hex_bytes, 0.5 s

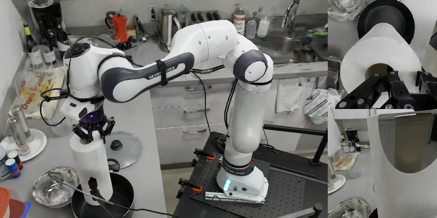R -214 750 729, 2 100 -1, 96 -2 26, 26. Camera 1165, 0 64 77, 100 0 0

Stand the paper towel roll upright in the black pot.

81681DB807F7810821FFF
